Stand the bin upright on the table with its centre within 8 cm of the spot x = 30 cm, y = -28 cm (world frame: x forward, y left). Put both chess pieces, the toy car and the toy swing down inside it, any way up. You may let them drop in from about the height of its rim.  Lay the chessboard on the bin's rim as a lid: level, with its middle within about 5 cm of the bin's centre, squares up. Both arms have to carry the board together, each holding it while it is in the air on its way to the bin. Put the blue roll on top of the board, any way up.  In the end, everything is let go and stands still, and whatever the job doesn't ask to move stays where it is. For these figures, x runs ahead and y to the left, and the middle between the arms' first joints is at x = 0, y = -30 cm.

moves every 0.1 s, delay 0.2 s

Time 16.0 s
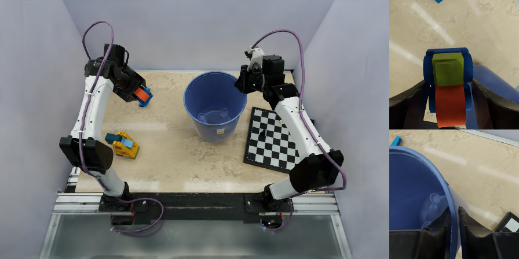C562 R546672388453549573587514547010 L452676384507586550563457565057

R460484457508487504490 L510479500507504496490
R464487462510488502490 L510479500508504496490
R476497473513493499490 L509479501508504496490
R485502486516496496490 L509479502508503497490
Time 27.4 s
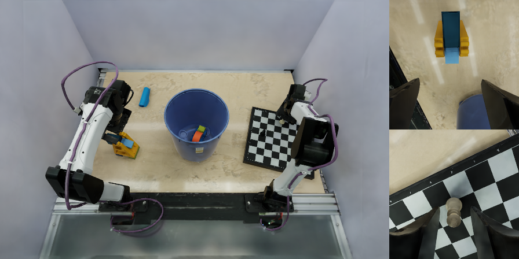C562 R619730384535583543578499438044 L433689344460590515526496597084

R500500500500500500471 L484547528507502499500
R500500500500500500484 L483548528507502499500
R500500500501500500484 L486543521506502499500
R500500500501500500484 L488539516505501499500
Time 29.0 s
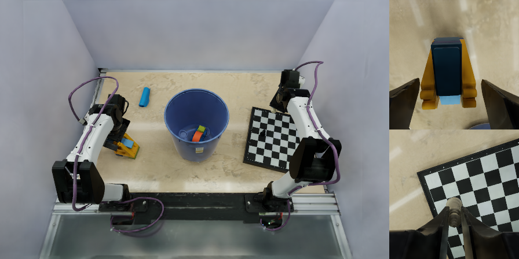C562 R595700384525578558587508452017 L425713348460590514526496597084

R429439500518486513490
R428437498518484514490
R428438495517482514490
R428440492516480513490
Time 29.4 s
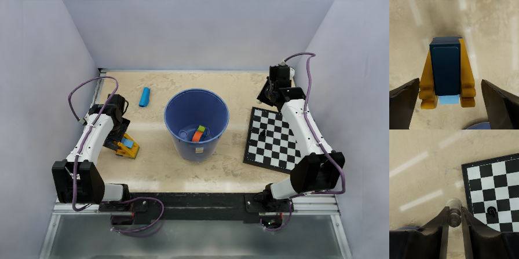C562 R575683385508568573592524467017 L425713348460591514526496597084

R427444486513476511490
R426446482512473508490
R424452476511469504490
R422459471510466500490
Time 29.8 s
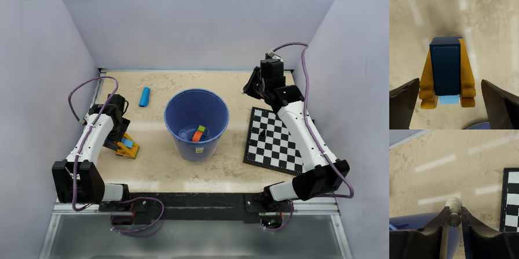C562 R554667383485557581593536492017 L425713348460591514526496597084

R422471464509463495490
R422481460509462492490
R423495458509461490490
R423506458510462488490
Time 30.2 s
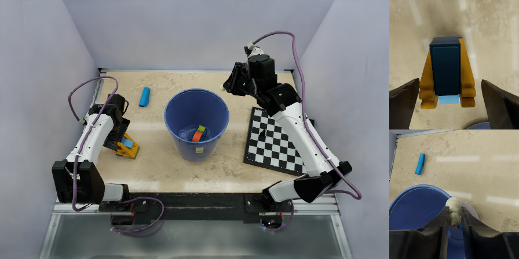C562 R530654374458548577590535527017 L425713348460591514526496597084

R435523466510469491490
R446535475510475495490
R470560485504485496490
R488574489500492496490
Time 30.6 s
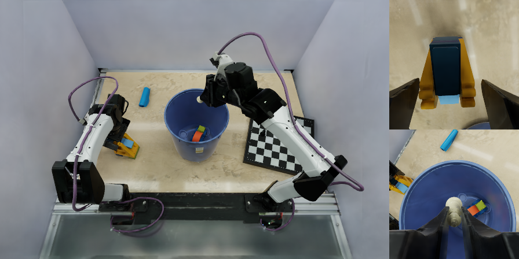C562 R510660362440550562578523557017 L425713348460591514526496597084

R495545493501496500490
R493512496505497504490
R489486500508497507490
R490482500508497507490
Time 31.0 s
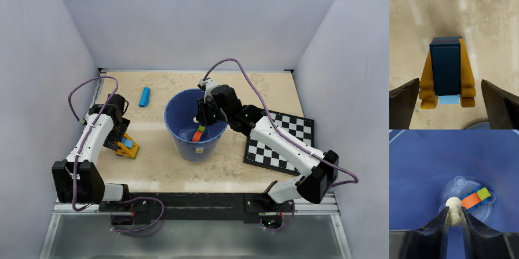C562 R510683359442560556578520559017 L425713348460591514526496597084

R492489498505497505490
R493493497504497504490
R494496497503497503490
R496499496502497501490
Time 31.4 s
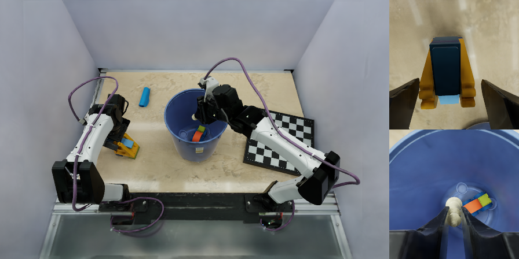C562 R508678360439553559577521561017 L425713348460591514526496597084

R498500498
hold
hold
hold
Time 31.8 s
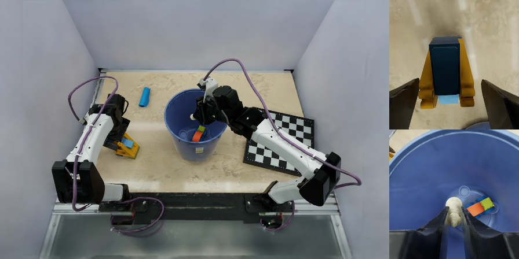C562 R507678359437551558575520563017 L425713348460591515526496597084

hold
hold
R501501500499501500528 L499500500500500500460
R501501500499501500528 L499500500500500500460
R504505499498501498526 L500500500500500500460
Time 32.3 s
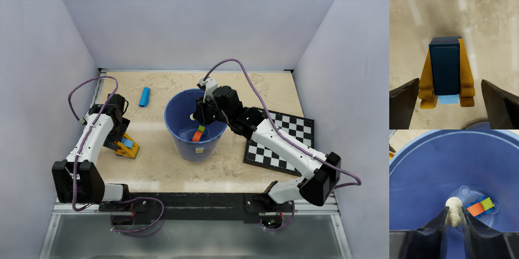C562 R507678359437551558575520563018 L425713348460591515526496597074

R507508498497502496500 L500500500500500500460
R522488498501506492500 L500501496498500500460
R538468498504510489500 L499501492496500500460
R559455505512519488500 L501483489495500500490
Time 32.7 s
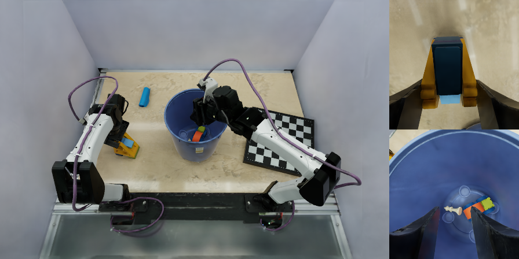C562 R508679359438553558575520563044 L425713348460591514526496597065

R574446513519526488500 L504466487494501500490
R588462513517532489500 L510442495502508499490
R593477513513534489500 L517429502509514498490
R594496510506536491500 L524424503515522498490
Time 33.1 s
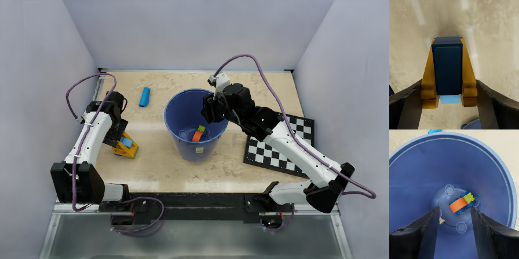C562 R523663358451546574585507552044 L425703348460590515526496596065

R593510505501536493500 L528421503519527497490
R589523500495537497500 L531422500522531498490
R586529496493539502500 L533424499523534499490
R579541494488540507500 L537425498523537501490
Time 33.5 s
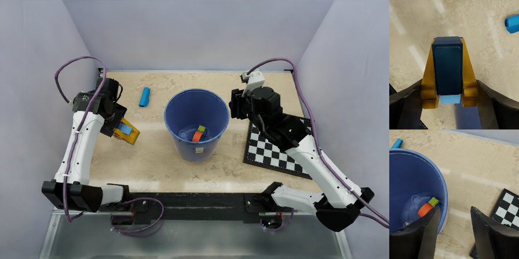C562 R550660360479541589597500522044 L432678351468585543545474585065

R573552493485541511500 L540424499524539503490
R560566497480541513500 L546424500525543505490
R549577500476540514500 L551425500527545506490
R535584502472537512500 L559430504526548508490
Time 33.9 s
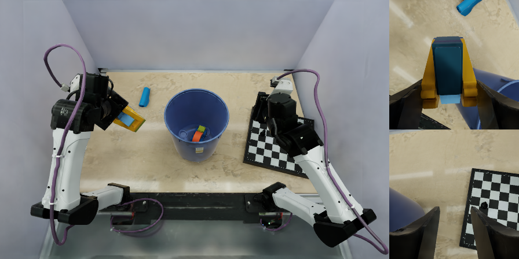C562 R573671358509549587598509484044 L442654348487570570571457555065

R528588503470535511500 L566433508527550509490
R521591500468531507500 L578444517525551510490
R519592496468529504500 L587456523522552511490
R514562493478519501500 L594474525519550511490
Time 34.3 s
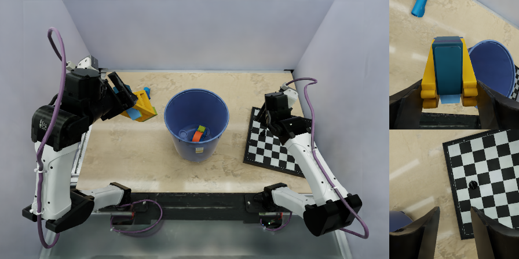C562 R580696361527572564587510452044 L458635345519553583590457507065

R511534492486511499500 L598486526516547511490
R509511492494506498500 L599499523514543509490
R508503493496505498500 L597498518515539505490
R507503493496505498500 L578505515516529498490
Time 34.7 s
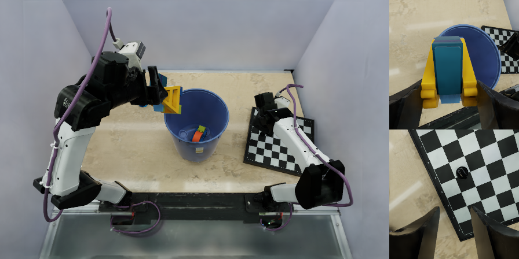C562 R582710360533582547581502441044 L484636350547554570588471463065

R508503493496505498500 L561513515515520494490
R508503493496505498500 L538528513512512492490
R507503494496504498500 L525534509511507490490
R506502496497503498500 L514541503509505491490
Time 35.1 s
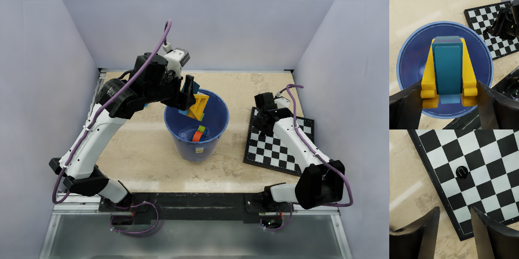C562 R582710359533582546580502440044 L500650353557557559580478444065

R505501499498502498500 L509548498506505493490
R503499501 L511525500507505493490
R502497503 L514504505508504492490
R500496504 L517484508509504490490
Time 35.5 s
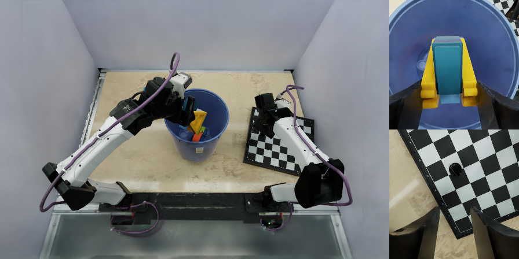C562 R584712357535584542578498438044 L498672350556561556580479443065

R500497504 L517479508509504490490
R499499502 L514483505508504491490
L513485504507504492490
L511487503506504493490
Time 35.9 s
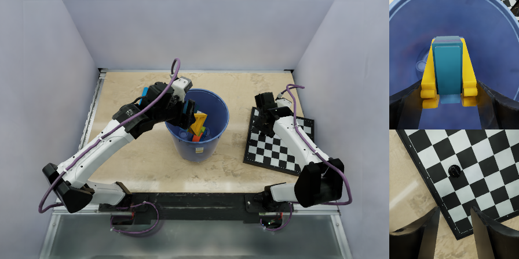C562 R584711358536583542578498437044 L500671351558558558579479442065

L509489503505503495490
L507491503504502496490
L505495502502501498490
L503498501
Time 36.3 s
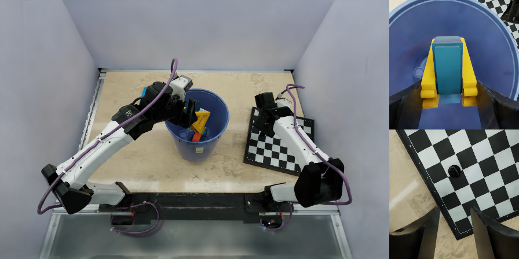C562 R584711358536583542578498437044 L502668352562552558576477439065

hold
hold
hold
hold
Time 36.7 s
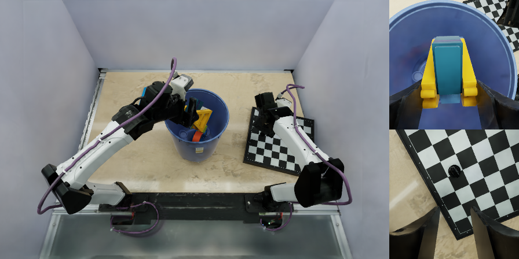C562 R584711358536583542578498437044 L503668352563551559575477439065

R506512516504498500500 L500501500500499500523
R511524531507497501500 L500501500500499500523
R517538533506497500500 L497504498498499501522
R517548527503496500500 L493511495495499503500
R512548519500495501500 L487487493492497499500
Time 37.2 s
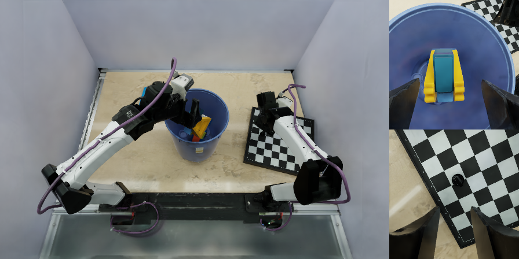C562 R588715364538581545576501435044 L503667352564549559575477438086

R509544514499496502500 L482462492490494493500
R503530507499496502500 L486451516485492477500
R499519499498497502500 L491454544481490462500
R496509496498497502500 L495481561472497458500
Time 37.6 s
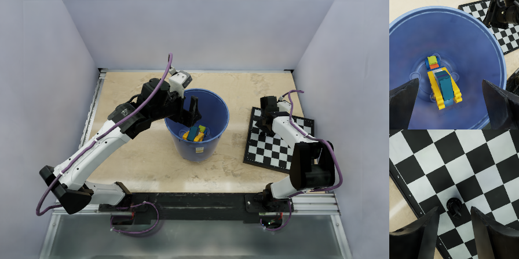C562 R593729368539582543576498435044 L502654352567544560574469440086

R496506496498497502500 L505494564468507457500
R496506495498497502500 L505499559466518457500
R496506495498497502500 L498494553466523458500
R495506495498497502500 L484496551465522460500
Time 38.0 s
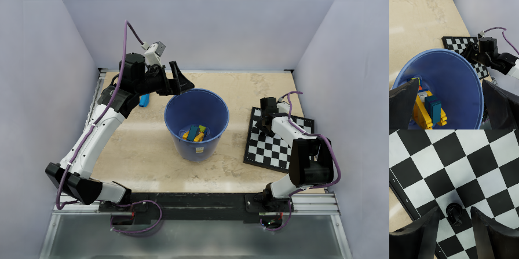C562 R593730369538581543576499435044 L497651375577529556557430458086

R495506495498497502500 L474503550464520464500
R496506495498497501500 L471525549460512470500
R498505495 L471544550456505475500
R499502497 L476559547454497481500
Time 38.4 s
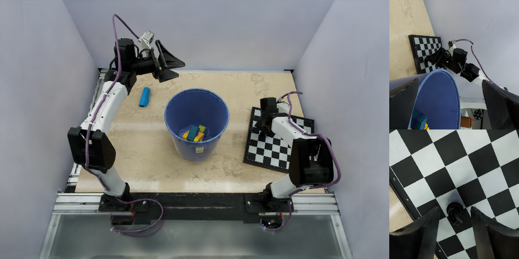C562 R593731368537582543577499436044 L490655396591514539522404481086

L480566546454490485500
L484573538456487489500
L486582531457485492500
L487567521467488495500
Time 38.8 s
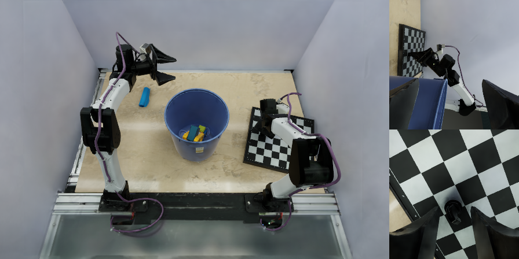C562 R593732367536583543578498437044 L485672410591514538507402520086

L489548514476491498500
L490526509486494499500
L490515506491496499500
L491514505492496500500
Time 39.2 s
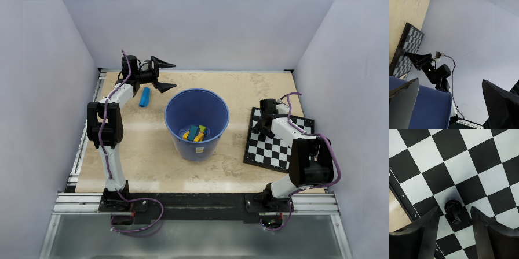C562 R593732367536583543578498437044 L484685415589520541501409542086

L491515504492496500500
L492515503493497500500
L495515502493498500500
L498513500494499500500
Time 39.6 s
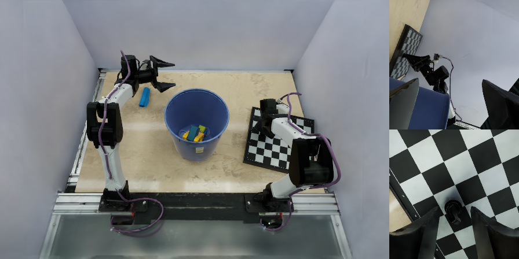C562 R593732367536583543578498437044 L482685416588520543499410543086

L501511499495500500500
L501506498497501500500
L501502498
hold
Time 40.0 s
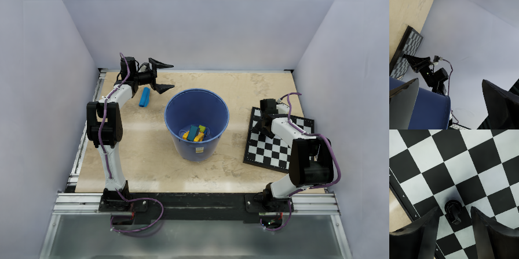C562 R593731367536583543578498437044 L481689416588522543499412548086

L501498499
L501498499
L501497499
L501498499
L501498499
L501498499
L501498499
L501498499
L501498499
L501498500
L501498500
L501498500
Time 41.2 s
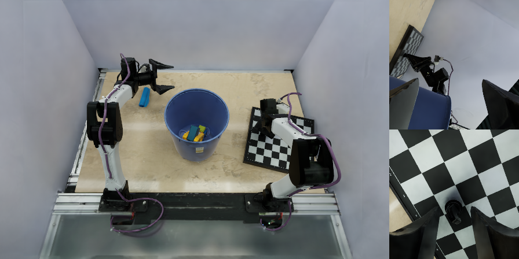C562 R593731367536583543578498437044 L481689416588523542499413549086

R500500500500500500460 L500498500
R500500500500500500460
R500500500500500500470
R500500500500500500483
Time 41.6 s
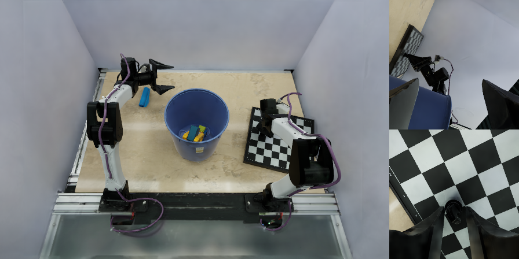C562 R593731367536583543578498437018 L481689416588522542499412548086

R500500500500500500483
R500500500500500500483
R501502496498500500490
R501503492496500500490
R499487487495500500490
R497472481493499500490
R487448486497494501490
R477430496503488501490
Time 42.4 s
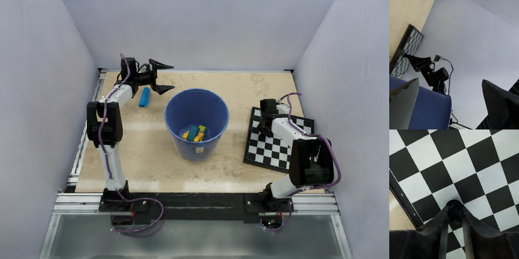C562 R593730364536584540578496437018 L481689416588522542499412548086

R464424503509481502490
R456427503511475502490
R452433500512473501490
R450435500513471501490
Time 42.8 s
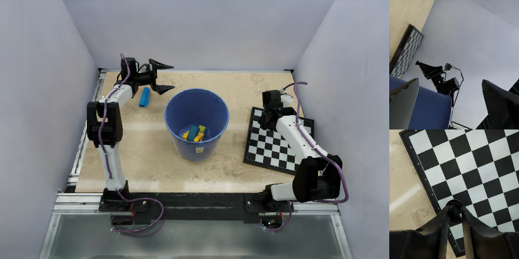C562 R586707367530578555585504447018 L481689416588522542499412548086

R448434498515471501490
R447432497516471501490
R445432495517470501490
R443433493516470502490
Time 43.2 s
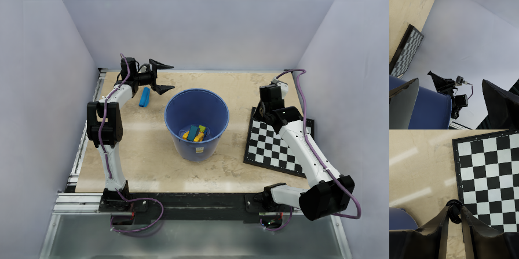C562 R572686367513567573595511472018 L481689416588522542499412548086

R440437490515469502490
R436439489513468503490
R429446487511465503490
R424451486508464504490
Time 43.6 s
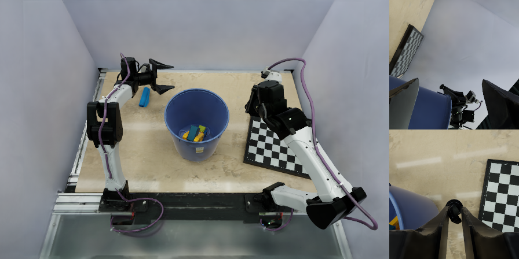C562 R556667365490553584599516502018 L481689416588522542499412548086

R416466488504462503490
R410480489500461502490
R408498491498462501490
R409508492497464502490
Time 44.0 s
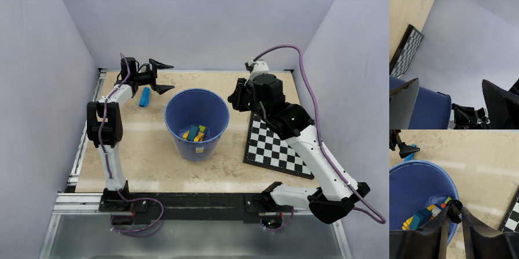C562 R534653362461545580592518535018 L481689416588522542499412548086

R424524496499472503490
R436532501501478505490
R461550499500486503490
R479567496497491500490
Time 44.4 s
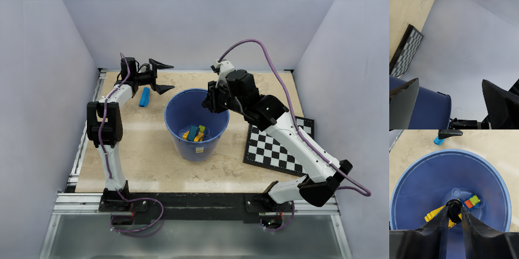C562 R514661360442550565580520556018 L481689416588522542499412548086

R486549496498493500490
R488517496502494503490
R485485500506494507490
R484479501507494508490
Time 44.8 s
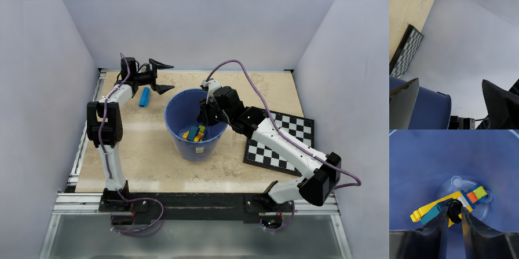C562 R513683359444559558580519557018 L481689416588522542499412548086

R487486499504494506490
R487490498503494505490
R489492497502495503490
R492495498501497502490
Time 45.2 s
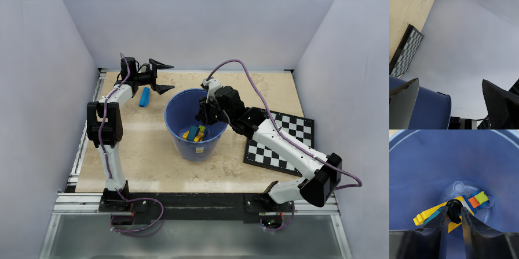C562 R511680360440554560578520559018 L481689416588522542499412548086

R495497498
R498498500
hold
hold
